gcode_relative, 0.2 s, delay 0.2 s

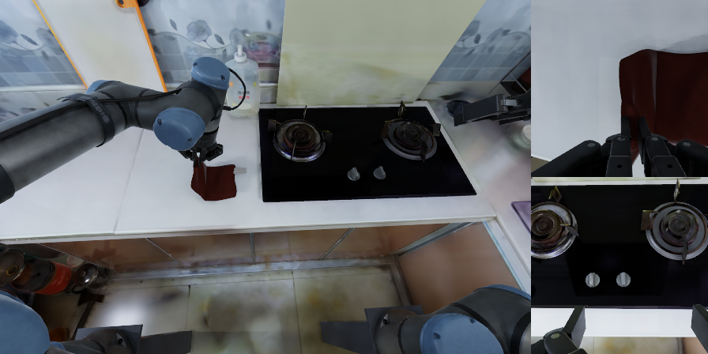R 379 -449 374, 48 0 -88, 0 -100 0, 88. L 485 160 115, -2 30 -95, 4 -95 -30, 9. Camera 69 -3 701, 52 -6 -85, -6 -100 3

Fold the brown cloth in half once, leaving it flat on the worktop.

T2 G91 G1 X1.7 Y-25.1 Z-10.5 A10.6 B0.6 C0.1 S0.1
